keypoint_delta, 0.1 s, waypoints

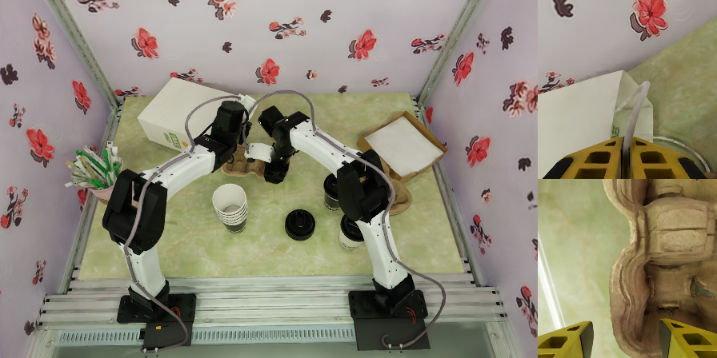R 7 891 553, -24 97 4, 15 0 99, 42. L -103 764 671, 4 45 89, 85 46 -27, 3. Camera 965, 0 86 51, 100 0 0

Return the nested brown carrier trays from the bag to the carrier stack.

R492520505506499499504501490 L501499500496498501504502498
